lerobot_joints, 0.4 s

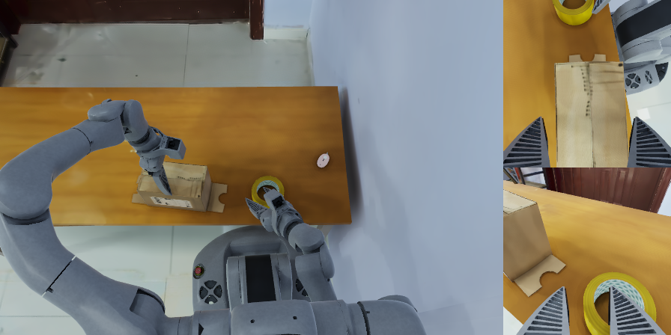R joints -99 3 -24 -143 -37 -63 32, 427 -13 74, 68 36 -64, 47 -88 0, 58. L joints -59 46 152 -98 -43 8 -55, 490 242 165, -4 -17 -98, -97 24 0, 119. Camera -18 31 1287, 41 -3 -91, -8 -100 -1
{"right_j1.pos": -98.9, "right_j2.pos": 2.9, "right_j3.pos": -23.8, "right_j4.pos": -143.0, "right_j5.pos": -37.3, "right_j6.pos": -63.3, "right_j7.pos": 31.8, "right_grip.pos": 48, "left_j1.pos": -58.6, "left_j2.pos": 45.7, "left_j3.pos": 152.0, "left_j4.pos": -97.8, "left_j5.pos": -43.1, "left_j6.pos": 8.1, "left_j7.pos": -55.0, "left_grip.pos": 99}

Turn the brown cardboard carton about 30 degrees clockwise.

{"right_j1.pos": -99.0, "right_j2.pos": 3.1, "right_j3.pos": -23.6, "right_j4.pos": -142.9, "right_j5.pos": -37.8, "right_j6.pos": -63.2, "right_j7.pos": 32.2, "right_grip.pos": 50, "left_j1.pos": -59.5, "left_j2.pos": 46.4, "left_j3.pos": 152.7, "left_j4.pos": -99.1, "left_j5.pos": -43.9, "left_j6.pos": 10.4, "left_j7.pos": -54.3, "left_grip.pos": 91}
